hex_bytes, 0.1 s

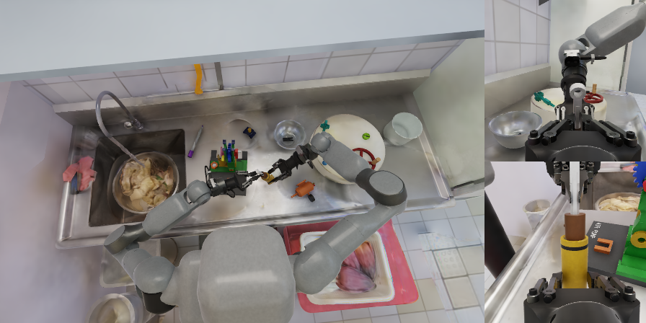R 108 1156 324, -72 59 -36, -39 9 92, 38. L 70 1049 319, 92 14 35, 37 -7 -93, 11. Camera 1285, -1 94 34, 100 2 0

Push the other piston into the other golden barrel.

800800800800800800FFF7F0805809800800800FFF
